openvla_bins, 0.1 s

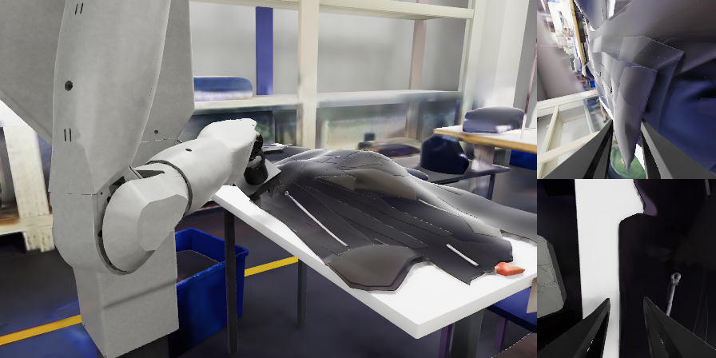R -11 51 1020, 19 65 74, 78 -56 29, 39. L -345 -126 1528, 80 37 47, -44 90 5, 31. Camera 359, 0 -96 -26

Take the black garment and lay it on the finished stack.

129 132 132 127 128 128 114 123 127 127 128 128 127 92
